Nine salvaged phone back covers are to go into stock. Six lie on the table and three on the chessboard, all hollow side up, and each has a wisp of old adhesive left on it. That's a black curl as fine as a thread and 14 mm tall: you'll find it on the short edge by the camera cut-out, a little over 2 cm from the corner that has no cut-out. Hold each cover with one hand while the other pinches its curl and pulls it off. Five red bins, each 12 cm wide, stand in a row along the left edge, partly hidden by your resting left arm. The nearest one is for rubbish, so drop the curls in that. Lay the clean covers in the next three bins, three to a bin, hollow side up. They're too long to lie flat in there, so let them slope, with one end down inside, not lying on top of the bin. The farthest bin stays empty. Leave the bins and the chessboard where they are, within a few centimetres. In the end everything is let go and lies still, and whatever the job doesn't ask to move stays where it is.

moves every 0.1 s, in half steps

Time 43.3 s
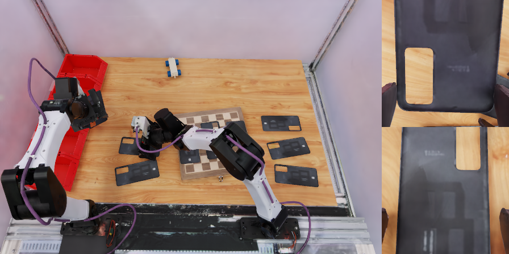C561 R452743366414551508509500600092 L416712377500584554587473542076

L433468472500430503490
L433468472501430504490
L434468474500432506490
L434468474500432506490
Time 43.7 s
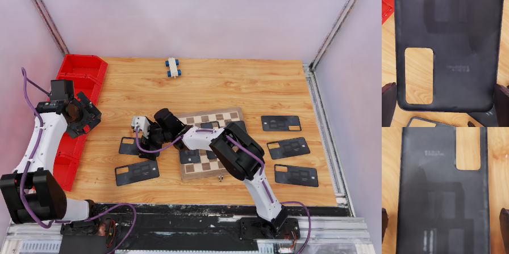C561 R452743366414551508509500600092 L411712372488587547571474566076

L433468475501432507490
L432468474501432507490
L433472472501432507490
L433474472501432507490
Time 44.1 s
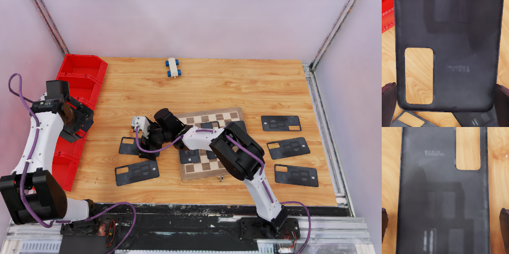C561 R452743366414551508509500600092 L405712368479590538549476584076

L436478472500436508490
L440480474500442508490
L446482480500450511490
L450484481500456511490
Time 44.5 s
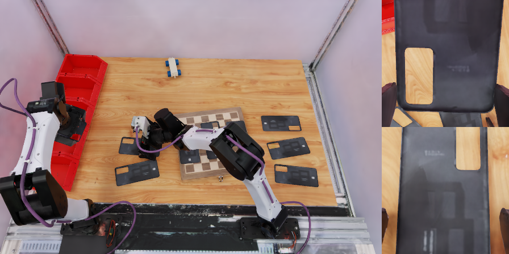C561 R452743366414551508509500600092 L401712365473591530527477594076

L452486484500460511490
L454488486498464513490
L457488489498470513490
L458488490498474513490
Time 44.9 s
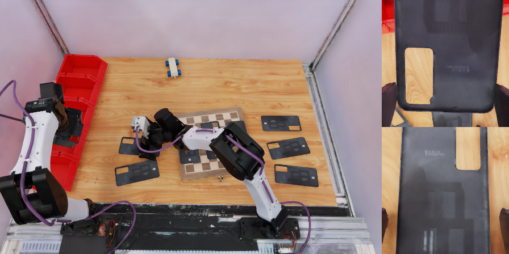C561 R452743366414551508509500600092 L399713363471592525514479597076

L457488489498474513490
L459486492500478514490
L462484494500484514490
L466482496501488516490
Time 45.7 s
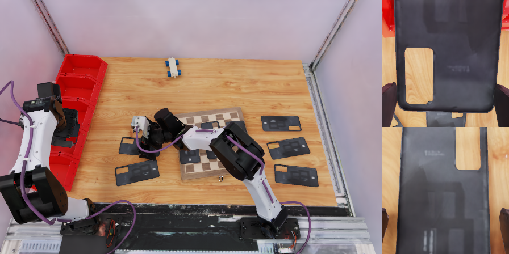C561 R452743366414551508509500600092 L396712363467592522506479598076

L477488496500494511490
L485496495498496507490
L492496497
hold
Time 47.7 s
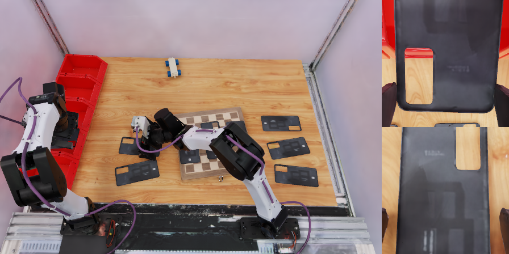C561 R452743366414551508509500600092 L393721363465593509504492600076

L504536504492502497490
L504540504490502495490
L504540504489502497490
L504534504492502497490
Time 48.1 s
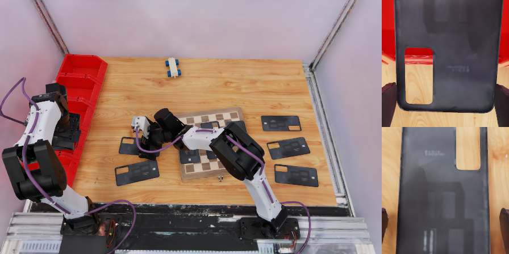C561 R452743366414551508509500600092 L393726364467594504504497600076

L506524503
L503520503496502498490
L503522503496502498490
L503526503494502497490
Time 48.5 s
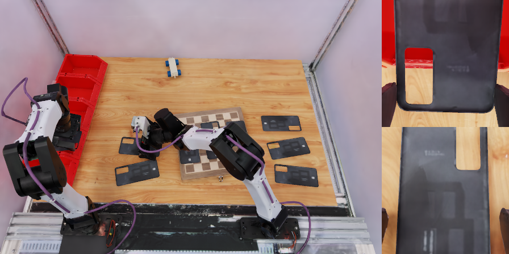C561 R452743366414551508509500600092 L393728364467594502504499600076

L503524503494502497514
L504518502496502498509
L506512503499502499508
L504508502
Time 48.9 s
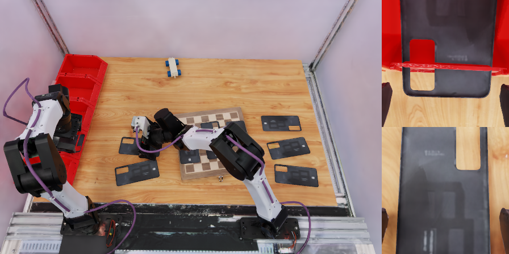C561 R452743366414551508509500600092 L393729364467595501504501600085

L504508502
L504508502
L504508502
L504508499
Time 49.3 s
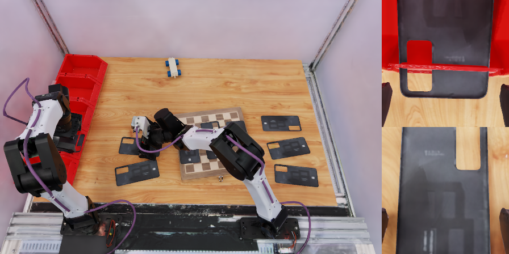C561 R452743366414551508509500600092 L393729365467594501504500600085

L506506497
L506504497
L504504496
L504504496
L504504496
L504504496
L503504494
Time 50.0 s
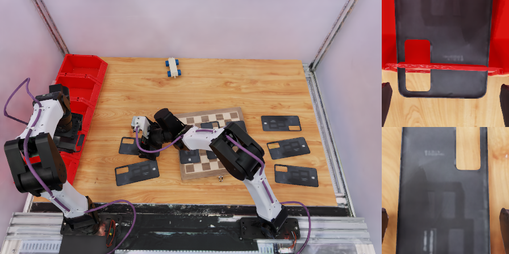C561 R452743366414551508509500600092 L393730365468595501505500600085

L502504496
hold
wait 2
R496504501 L516486499500502500500
R492508500497500500500 L534470498500506500500
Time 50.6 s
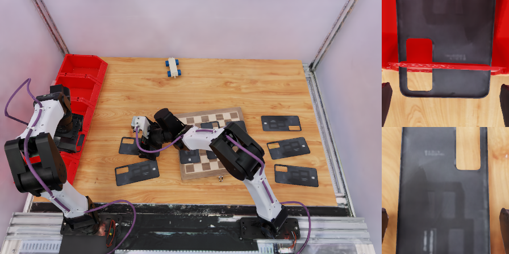C561 R452743366414551508509500600092 L394730364468595501506501600085

R492510500 L552464498503520503500
R491512503 L559460499507532504500
R491514503 L552462503511542506500
R491516503 L544468500512548507500
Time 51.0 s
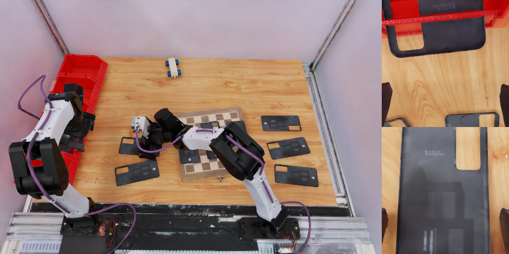C561 R452743366414551508509500600092 L404728364468595507522500598085

R494524500496500496500 L535482503511552509500
R500532497493500493500 L532490508514554509500
R504544493490500490500 L529494514515554510460
R510554490488502487500 L526492516517556509460
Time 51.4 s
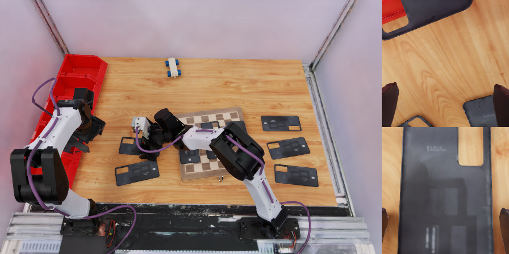C561 R452744365415552507509501600092 L411729363469594516546499589061

R516564488488502484500 L528492521518556508460
R522576482485502481500 L529492522518558508476
R529588478481504477500 L532494522520558506480
R538602473478504471500 L533494524520558506490
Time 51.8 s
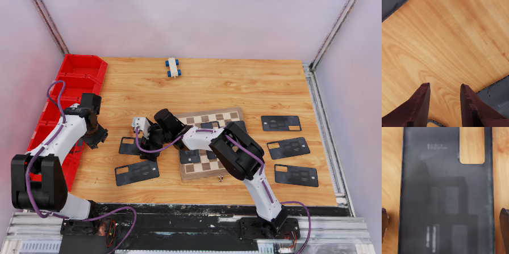C561 R452744365415553507509501600092 L415731362473592527567498574024

R538600473478504471500 L532494525521558505500
R536600474480504472500 L533494527521558505500
R535600473477504472500 L533494527521560505500
R536600472477504472500 L536494527522560506500
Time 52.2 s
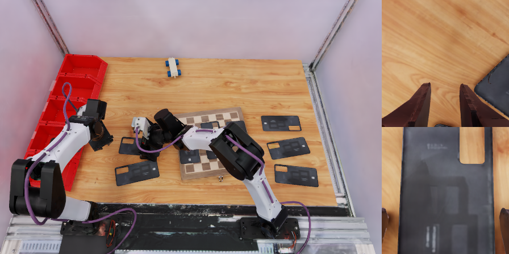C561 R452744365415553507509501600092 L420734362480591537585497553023

R536600472477504472477 L536494530522560506500
R535600473477504472477 L536494530524560505500
R536600472477504472484 L536494530523560504500
R536598469475504474494 L534494528523558504500
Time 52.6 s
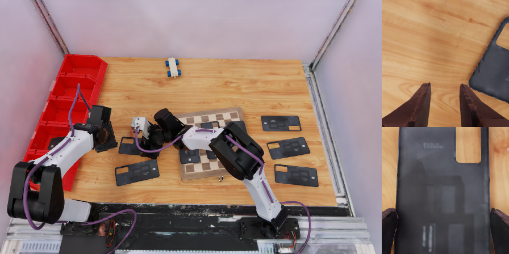C561 R452744366416553508510500600076 L424738362489589544596498529023

R536596469475504474494 L527488529521544502500
R536596469477504475494 L526486531523540501500
R536596469477504475490 L524484529521536499500
R536596469477502475490 L525486526520536501500
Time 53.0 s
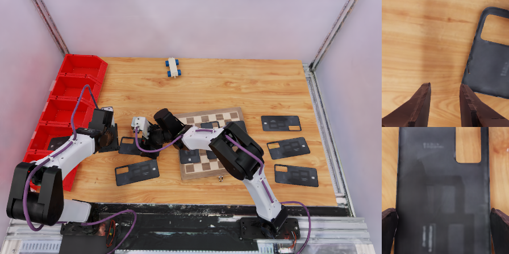C561 R452744366416553508510500600076 L427740362496588548599499511023

R538598467475504474504 L523484525518532499500
R538598467475504474500 L522484526518532499500
R538598467475504474500 L523484525518530499500
R536598469475504474500 L520484525518528499500
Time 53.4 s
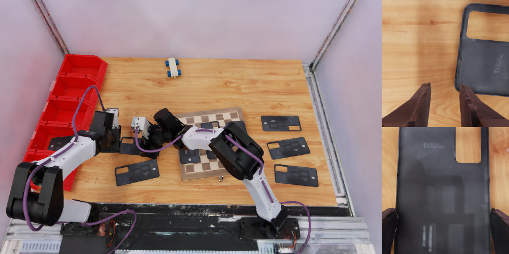C561 R452744366416553508510500600076 L429741362502587550600499498023

R536598469475502474500 L518482525517520498500
R536596469475502474500 L513478523516514496500
R536596469477504475500 L511476523516508496500
R538596467477504475500 L509478522514506498500
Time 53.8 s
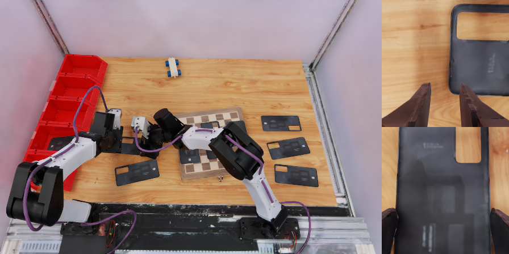C561 R452744366415553508510500600076 L430742363504586551600500493023

R538596467477504475500 L508478520513504496500
R539598466475504474500 L506478519511504498500
R539598466475504474500 L505484514509502497500
R539598466475504474490 L503490509
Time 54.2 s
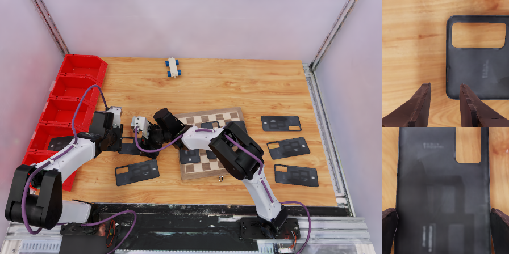C561 R452744366415553508510500600076 L431739365506583555600499491023

R539598466475504474504 L501496504
R539598466475504474500
R539598466475504474500
R539598466475504474490
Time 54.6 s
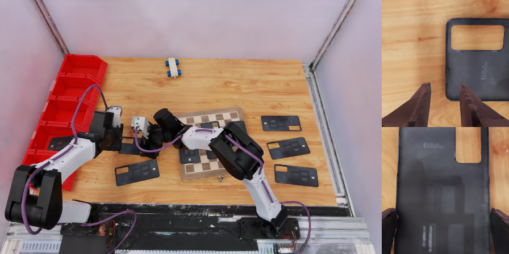C561 R452744366415553508510500600076 L431739365506583556600499491023

R539598466475504474490 L501508501496500501500
R539598466475504474504 L501514501493500501500
R539598466475504474500 L501520501491500503500
R539598466475504474500 L503524503489500502500
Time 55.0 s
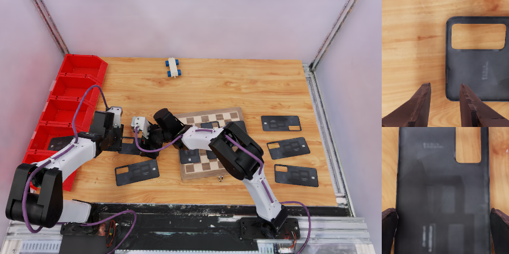C561 R452744366415553508510500600076 L431741365506584554600499491023

R539598466475504474500 L503524503489500502500
R539598466475504474500 L504518507491500503500
R539598466475504474490 L503514509493500501500
R539598466475504474504 L503510509
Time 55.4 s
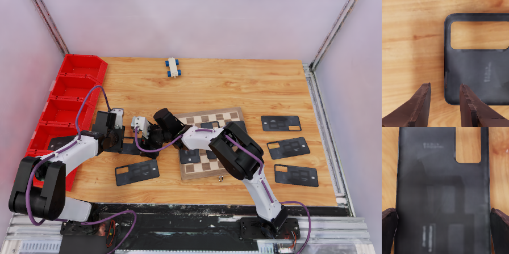C561 R452744366415553508510500600076 L431743364505586551600499490023

R539598466475504474500 L503506509
R539598466475504474500 L503504509
R539598466475504474500 L501502510
R539598466475504474490 L501502510
R539598466475504474490 L503502509
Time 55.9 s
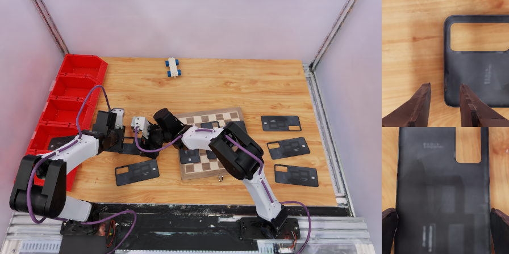C561 R452744366415553508510500600076 L431744365505586550600499490023

R539598466475504474504 L501502507
R539598466475504474500
R539598466475504474500
R539598466475504474500
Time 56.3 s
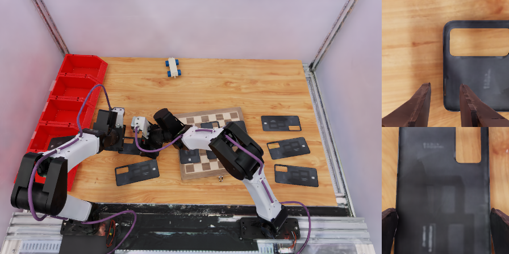C561 R452744366415553508510500600076 L431744366505587550600499490023

R539598466475504474500
R539598466475504474500
R539598466475504474500 L499500499500500500477
R539598466475504474500 L499500499500500500477
R539598466475504474500 L499500499500500500486
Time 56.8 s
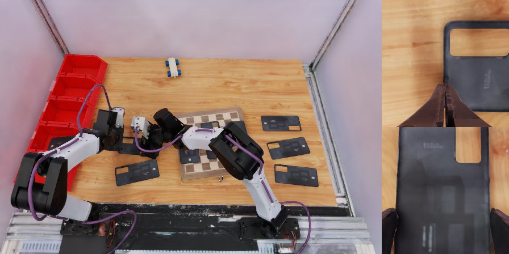C561 R452744366415553508510500600076 L431744366505587550600500490001

R539598466475504474490
R539598466475504474504
R539598466475504474500
R539598466475504474500 L501496504503500500500
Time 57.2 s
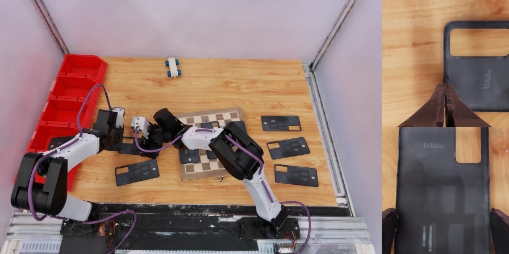C561 R452744366415553508510500600076 L431744366505587550600500490001

R539598466475504474500 L502490511504500499500
R539598466475504474490 L504482516509500497500
R539598466475504474504 L504474519513500496500
R539598466475504474500 L498462515516498496500
R539598466475504474500 L491450514520496495500
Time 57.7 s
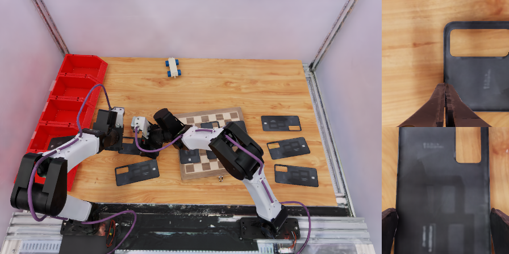C561 R452744366415553508510500600076 L431743366506586551600500490001

R539598466475504474490 L485442511523494495500
R539598466475502474490 L483442505523494495500
R539598466475504474504 L483468497513494499500
R539598466475504474500 L488492490
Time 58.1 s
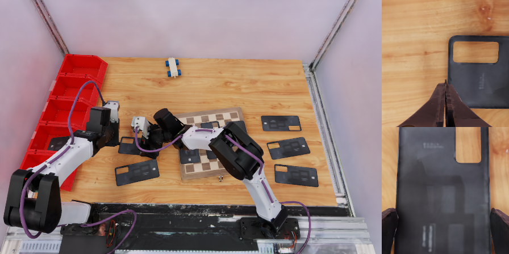C561 R452744366415553508510500600076 L430734369507579561600498492001

R538596467475502474500 L489510485
R539598466475502474500 L489512485
R538596467475504474500 L489512485
R538596467477504475490 L489512485
R538596467477502475504 L489512485
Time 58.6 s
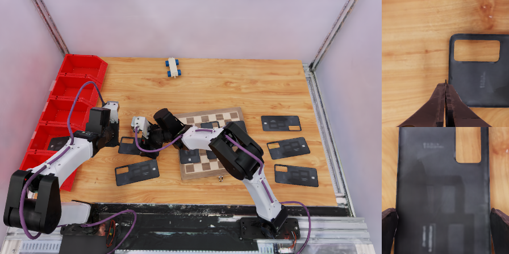C561 R452744366415553508510500600076 L430735368507579561600498492001

R538596467477502475500 L492508488
R539598466475502474500 L495502494
R539598466475504474500
R538596467475504474490
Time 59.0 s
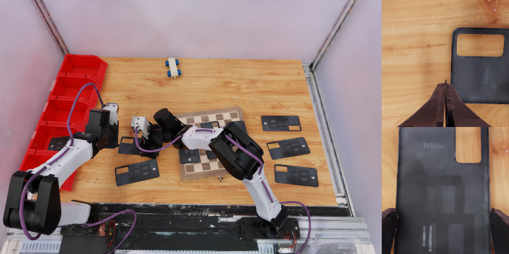C561 R452744366415553508510500600076 L429735367506580560600498492001

R538596467477504475490
R538596467475502474504
R538596467475502474500
R528570474482502481500 L489488494
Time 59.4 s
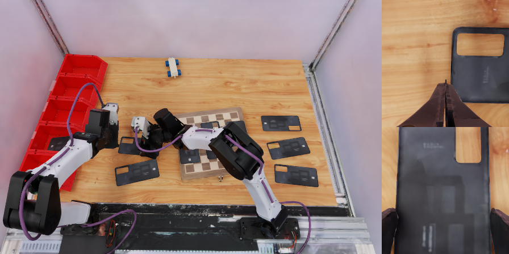C561 R452744366415553508510500600076 L429735367506580560600498493001

R516540485490502490500 L478476488497500500500
R510526490495500494500 L474470486
R507518493496500496514 L464456482497500500500
R504508496497500497500 L460444480496504498500
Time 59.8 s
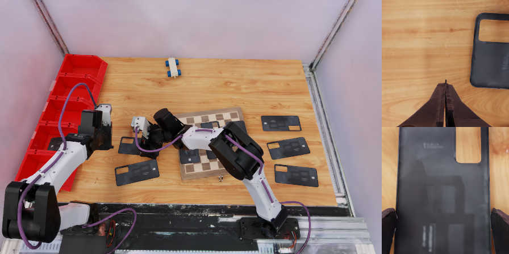C561 R452744366415553508510500600083 L423732363503581558600499496001

R500500500500500500496 L451428477496504498500
R497492503503500503500 L444426475496506498500
R493484504503500506500 L445436467493508498500
R490476507504500507508 L443450460490510498500
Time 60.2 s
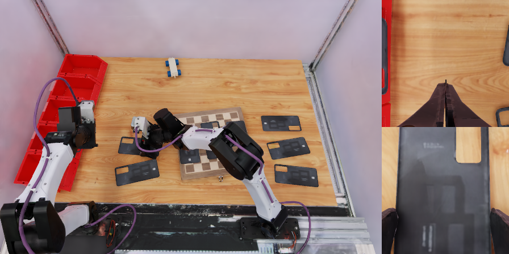C561 R452744366415553508510500600077 L412722360500582558600500500001

R486466508507498510516 L442464458489512497500
R481454512509498513515 L439472458492512497500
R477444513512498516507 L438476460493514496500
R483426514512498516500 L439482461494514497500
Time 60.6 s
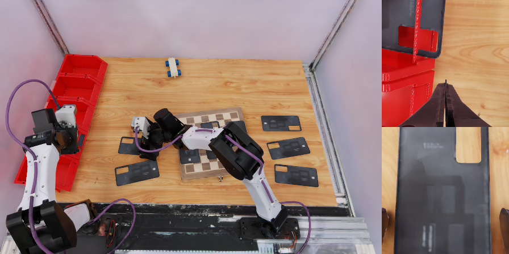C561 R452744366415553508510500600091 L399720352498585553600500503001

R491406514512498516500 L439482467497516497500
R497388514512498516500 L439486470497516497500
R524384511511498515500 L442504473499516496500
R546392509509496513500 L447522478499516496500
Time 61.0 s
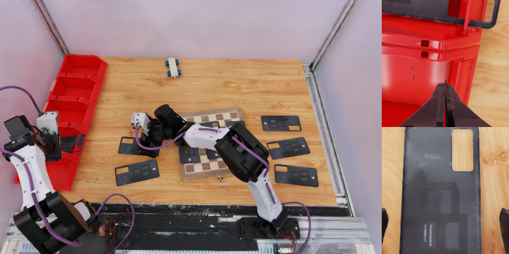C561 R453735367414550510510498599091 L386720345497587550600501504001

R562414505508496512500 L457532483499518496500
R560444496504494507500 L471530492500518494500
R550464489503492506500 L486538500502516493500
R539474486503490506500 L496540507503514494500
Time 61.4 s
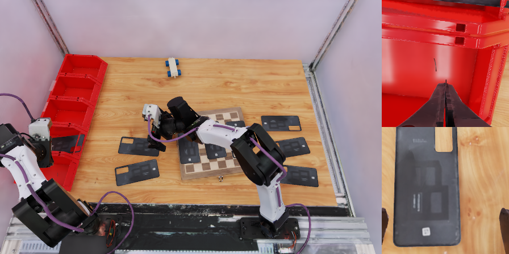C561 R463728369413548512512497599091 L380724341499588548600501501001

R536476486503490506500 L498540510506512495500
R527470488504492507500 L498534513507508496500
R523466492507492507500 L495528515507506496500
R516468493507492507500 L498522515507506496500
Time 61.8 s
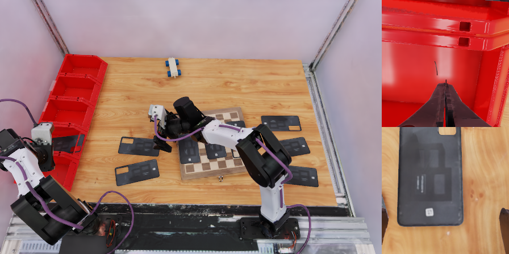C561 R468727368414549511512498599091 L379729340499588547600501500001

R513470491507492507500 L499520517506506495500
R514472492505492509500 L501520516506506495500
R517474492504492507500 L502522514506506495500
R516472493505492509500 L504524513506506495500
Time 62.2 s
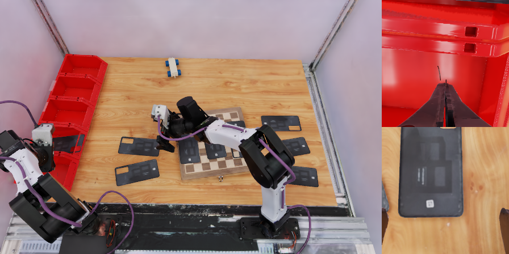C561 R470727368413549511511498599091 L379731340499588548600501499001

R510472493507494507500 L504518513504504493500
R505474490507492507500 L505512514504504493500
R499474493507492507500 L505506514506504495500
R497474494507492507500 L505504514506504495500
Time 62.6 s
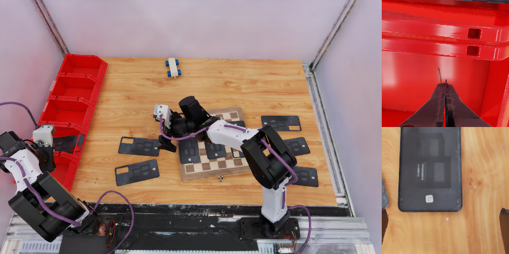C561 R471727368413549511511498599091 L378732340499588548600502499001

R497474494507494507500 L507504513506504495500
R497474494505494506500 L507504513504504493500
R497476494504494507500 L507506510504504493500
R497482497503496506500 L507504507503504494500
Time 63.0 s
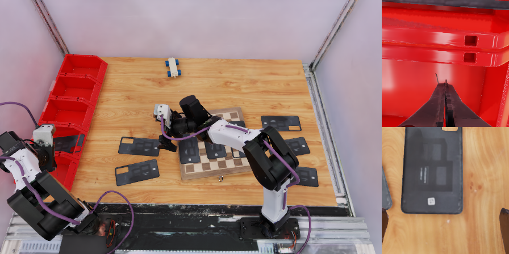C561 R471724367412547510509497600091 L379733341502587549600499498001

R499492499 L503500506
L501498501
hold
hold
